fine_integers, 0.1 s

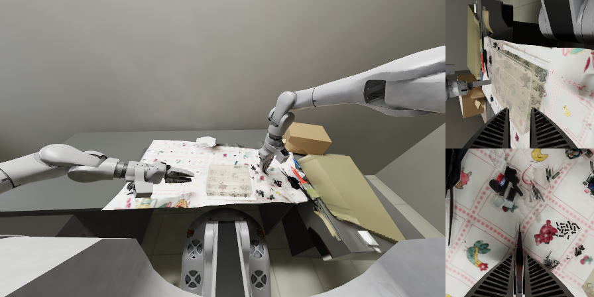R 362 -219 15, 0 0 -100, -46 89 0, 12. L 233 175 113, 26 -82 -52, -9 51 -85, 29. Base. Camera -108 26 596, 75 0 -66, 0 -100 1
36162,-21851,1502,-7432,30522,58,1175,23342,17467,11332,-3035,25707,-14343,2885,0,0,0

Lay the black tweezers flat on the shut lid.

36238,-21992,1492,-7430,30510,-38,291,23340,17452,11314,-3036,25707,-14344,2875,0,0,4
